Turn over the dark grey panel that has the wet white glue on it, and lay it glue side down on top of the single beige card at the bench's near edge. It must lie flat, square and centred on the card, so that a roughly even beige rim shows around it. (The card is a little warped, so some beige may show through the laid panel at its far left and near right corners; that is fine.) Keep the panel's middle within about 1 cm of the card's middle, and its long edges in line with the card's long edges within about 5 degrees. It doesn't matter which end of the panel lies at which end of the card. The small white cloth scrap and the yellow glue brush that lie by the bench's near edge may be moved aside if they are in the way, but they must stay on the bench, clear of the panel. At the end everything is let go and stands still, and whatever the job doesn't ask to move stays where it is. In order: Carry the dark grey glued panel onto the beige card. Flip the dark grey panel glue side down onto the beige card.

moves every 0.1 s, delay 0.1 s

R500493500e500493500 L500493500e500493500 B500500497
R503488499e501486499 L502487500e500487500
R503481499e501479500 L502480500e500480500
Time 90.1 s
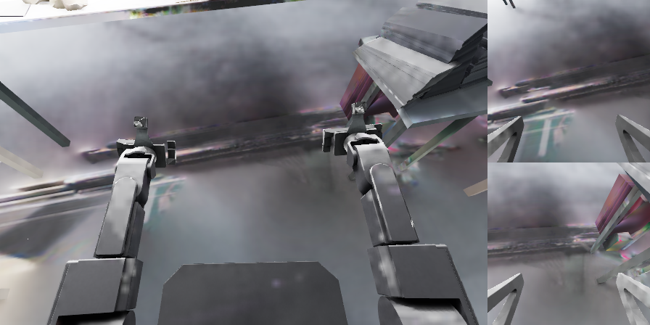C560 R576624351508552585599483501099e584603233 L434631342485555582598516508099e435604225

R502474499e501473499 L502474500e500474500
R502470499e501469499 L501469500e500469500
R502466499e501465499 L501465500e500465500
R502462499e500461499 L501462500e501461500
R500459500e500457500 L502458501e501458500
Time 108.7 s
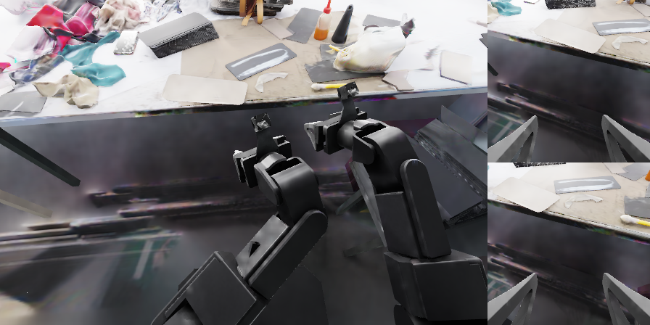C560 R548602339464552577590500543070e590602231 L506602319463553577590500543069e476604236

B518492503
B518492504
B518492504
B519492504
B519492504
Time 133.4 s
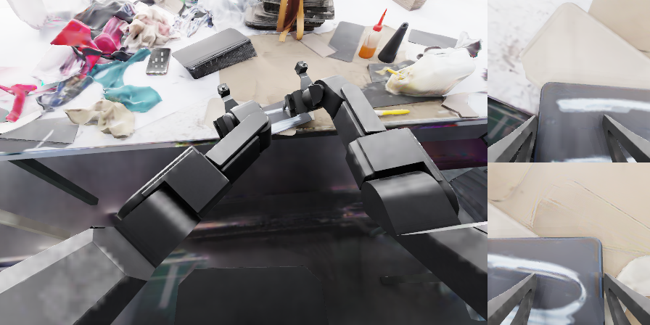C560 R542630378471583547590508543071e580584281 L493629356477583551587494549070e460587277

R492506498 L512506495499501497500
R493503498 L512503496498501498500
R492500499 L511500497e503497502
R492500499 L511498498
R492500499 L510496500
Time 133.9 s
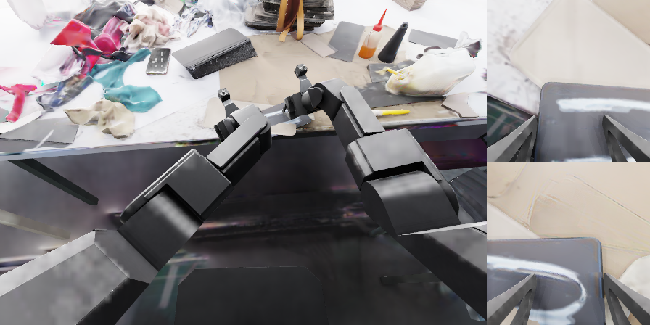C560 R542631378470583547590508543071e580583281 L493632355477584550587494550070e461587276

R492500499 L509496500
R492500499 L509496500
R492500499 L509496500
R492500499 L509496500
R494500500500498500529 L507496499501502499529
R496500500500498500529 L505496499501502499529
R502499502500500500518 L501497497500501499518
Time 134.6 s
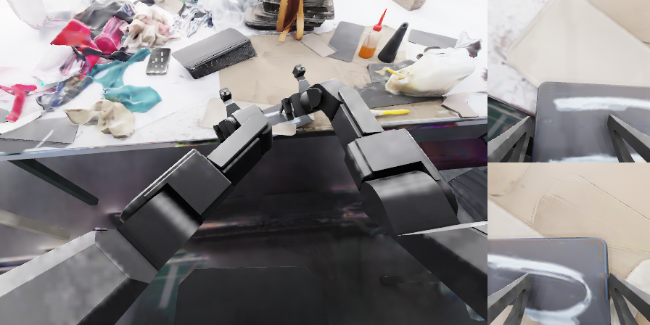C560 R539631377469583546589508546097e579584281 L495631355479584551587493548096e461587276

R500500500500500500500 L500500500 B500500500
R500500500 L500500500
L498501499
L498500499
hold
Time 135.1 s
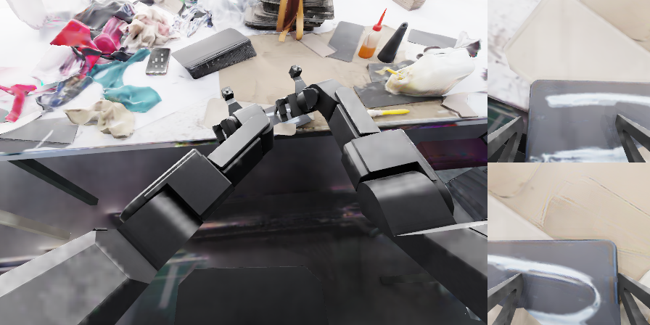C560 R538631377468583546588509546099e578584281 L496630355480584551588492547099e461587276

R504499501
R504499501
R504499501
R505497501 L498498499
R506494502 L497495498
R506486503 L495487498
R508479504 L493479500
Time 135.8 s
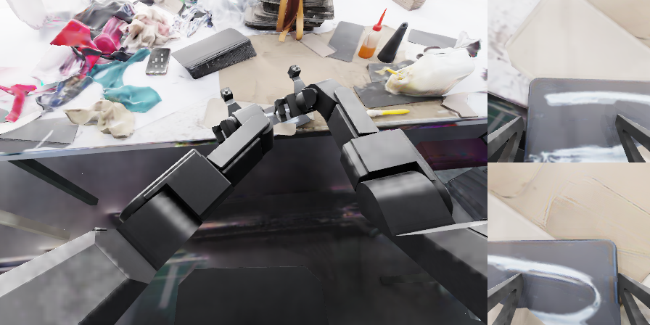C560 R537631376468584545588509546099e578584281 L495631353481585549587493548099e460587277

R509465507 L493466503503501501500
R511455509504501501500 L494456505504501501500
R509452510505501501500 L497456506504501501500
R507455508504501501500 L500461506504502501500
R504468508504501501500 L501477505503502501500e497493506
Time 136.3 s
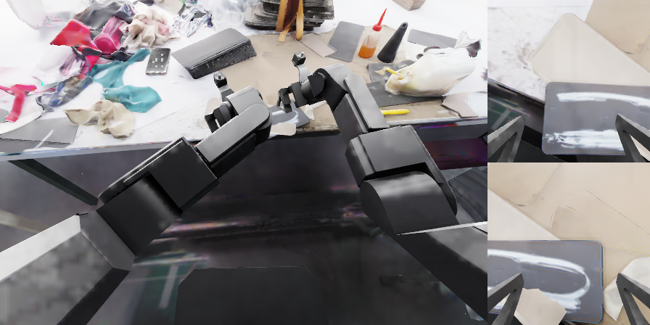C560 R539619376468584543588510547099e579584281 L493615353480585548587493548099e453581283

R505480508504501501500 L499489503e500500499
R505489505 L500501497
R506491504 L500504496
R506491504 L500502498
R506491504 L500501498
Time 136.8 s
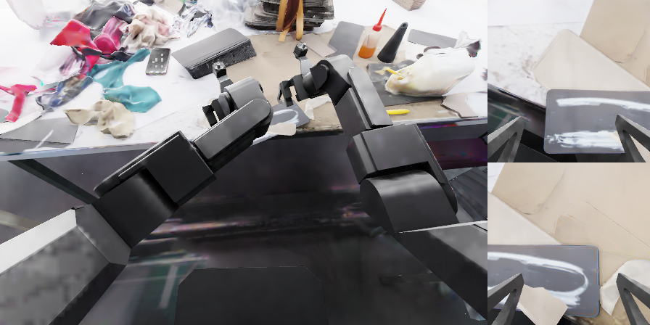C560 R539616377467584544588509547099e579583281 L492612354479584551588493547099e452579284

R505491504
R502493503
R500495502
hold
hold
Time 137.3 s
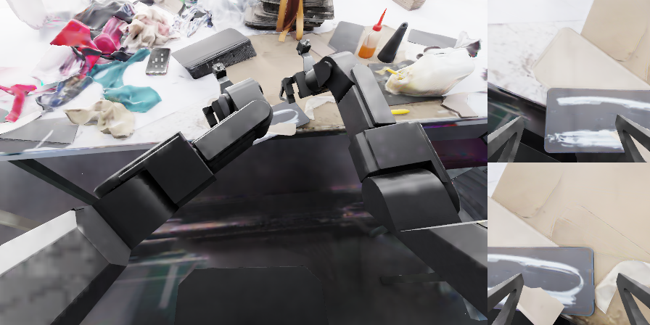C560 R540614378468583546588509546099e580584280 L492613354479584550588493548099e452580284

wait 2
R495499491502504504460 L495498499501503501500
R491498482503509509460 L489498498502505501500
R481503467504512515460 L479498495503508501500
R472506458505514519470 L473499494503510502500
R468500457506515521486 L472497493503510501500
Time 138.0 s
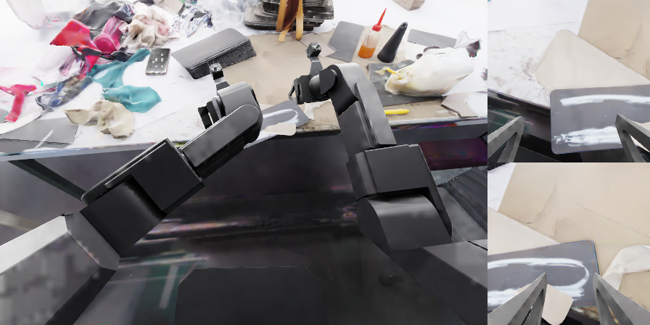C560 R540613371465576555593520532044e577591270 L489612352484582554592493539099e446582281

R471495459507516521500 L475494494504511501500e465506481
R474493461508516520500 L475493495504511501500e466505480
R475496458507516521500 L474495493503510501500
R477502461505515522500e472513446 L473495494504510501500
R480505466504514523500e480508452 L473494495504510501500
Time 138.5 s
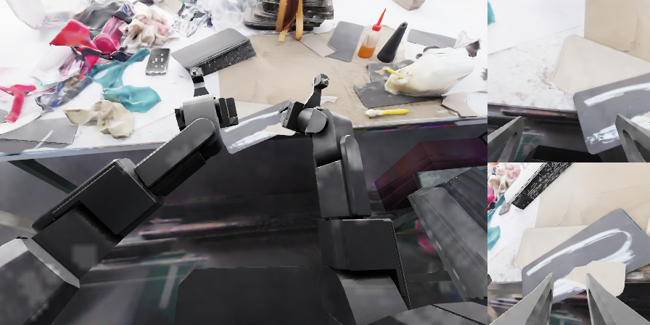C560 R528611351460550576582557506034e559605241 L476611349495578562598494516099e427584270

R486512474503509521500 L473496493503510501500
R487517479501507525500 L473495494504510502500
R487522482500507526500e495501473 L472495494504510502500
R489528482499507525500e503500476 L474495494503510502500
R489533479499504521500 L472495494503509502500
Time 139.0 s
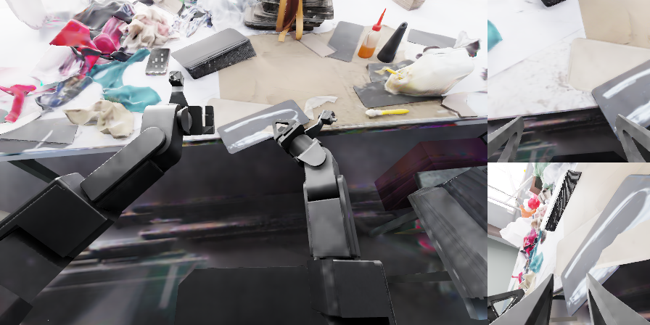C560 R524613344455526585552585501034e554607227 L466610346505575566600495498099e412581261

R491533480499505523500 L473495494504510501500
R489535484498505525500e500499486 L472496494504510502500
R483537487498505526500e503499495 L471497493503509503500
R478541494498500518500 L476496495502508502500
R481543501497499515500 L479496497502506502500
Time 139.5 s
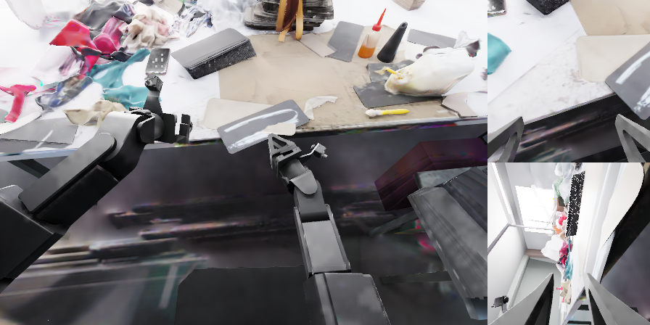C560 R520622339456501590510599503034e555607221 L454609342516571568598498479099e398574251

R486528505497499509500 L488498499501503501500
R492515503497499502500e506499511 L494500499
R495506497e506499501
R493505496 Le502502497
R497505497 Le502502497
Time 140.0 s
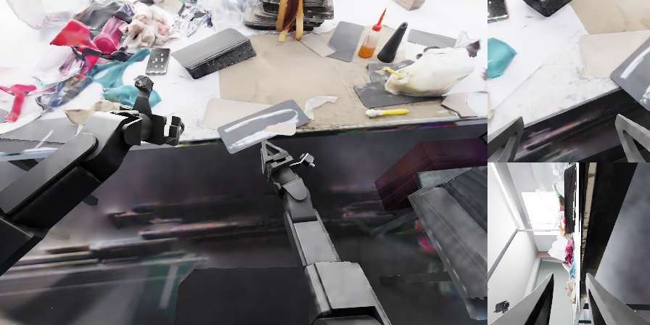C560 R516629340456498590499600502034e556607226 L450608342519570569597500474099e393571249

R498505497 L498501501
R497504497
R498502498
R498501499
hold
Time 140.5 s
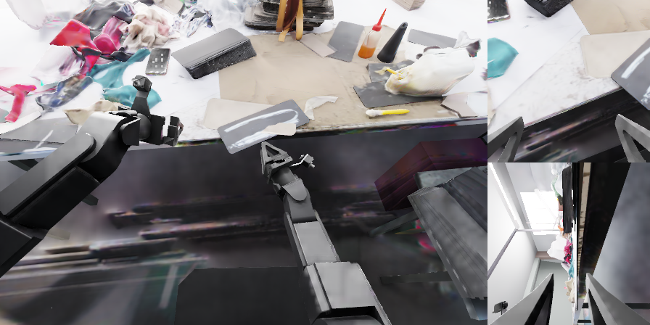C560 R516630340456498590499600501034e556607226 L450608342518570569597500475099e393571248

hold
hold
R498499503
R497499506
R495499510
